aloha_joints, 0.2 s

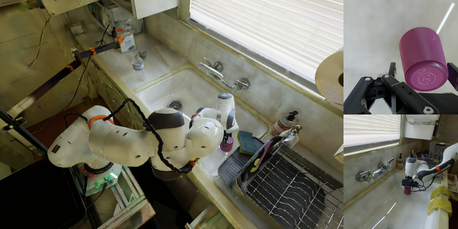R joints -63 67 56 -97 -88 122 102, 638 -237 68, 7 -29 -96, 95 32 -2, 74. Camera 60 -463 1006, 36 50 -79, 81 -59 0
[-1.099, 1.168, 0.974, -1.688, -1.544, 2.123, 1.781, 0.83]

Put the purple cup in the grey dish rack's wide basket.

[-1.072, 1.201, 0.955, -1.647, -1.578, 2.148, 1.789, 0.37]
